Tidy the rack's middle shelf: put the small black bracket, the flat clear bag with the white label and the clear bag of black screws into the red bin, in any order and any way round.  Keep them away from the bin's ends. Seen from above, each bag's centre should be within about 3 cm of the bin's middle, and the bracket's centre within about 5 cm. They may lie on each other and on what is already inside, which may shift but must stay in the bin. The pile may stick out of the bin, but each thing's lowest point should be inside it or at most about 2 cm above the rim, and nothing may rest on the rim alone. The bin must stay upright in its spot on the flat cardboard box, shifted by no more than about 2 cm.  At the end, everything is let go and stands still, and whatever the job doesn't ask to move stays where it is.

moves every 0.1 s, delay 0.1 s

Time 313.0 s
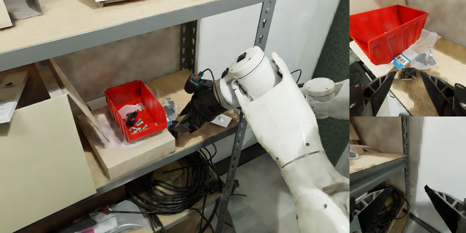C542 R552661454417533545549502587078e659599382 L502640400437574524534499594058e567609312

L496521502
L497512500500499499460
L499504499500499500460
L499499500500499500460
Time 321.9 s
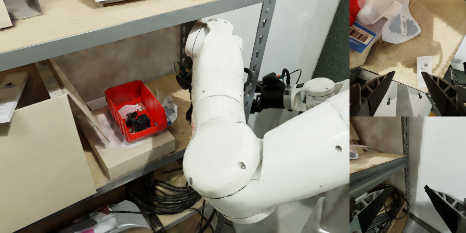C542 R552661454417533545549502587078e659599382 L521643405499598519552484584064e521578314

L504500508
L503500507499499499500e491485511
L502500504e491485507
L497499501
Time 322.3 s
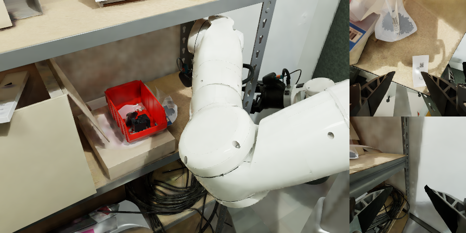C542 R552661454417533545549502587078e659599382 L523643407500599517551485585064e519576319

hold
hold
hold
L506502510507500497500
L511503518515500494500
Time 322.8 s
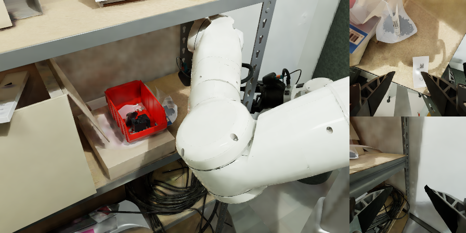C542 R552661454417533545549502587078e659599382 L523643408501598518551484585064e519574319

L508505519510499495500
L503506520503498497500
L503503516493498500500
L502501506484499503500
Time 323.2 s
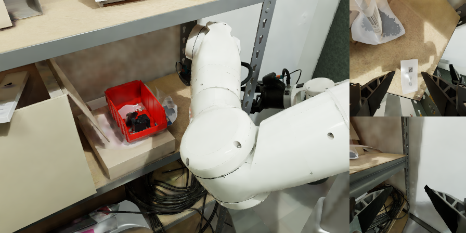C542 R552661454417533545549502587078e659599382 L525645415505596527548474584064e520576320

L504502504484500505500e499483541
L503507502487500505500e499482535
L499507499492500503500
L500504500
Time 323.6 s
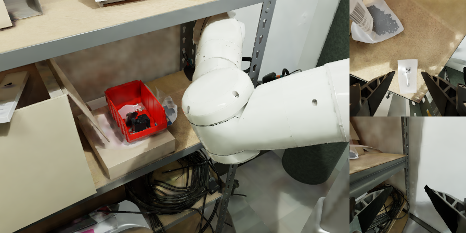C542 R552661454417533545549502587078e659599382 L527646417500600508548493587064e520572334

L499502499500500500460
L501501500500500500460e497492502
L501501500500500500460e497492502
L500500500500501501460
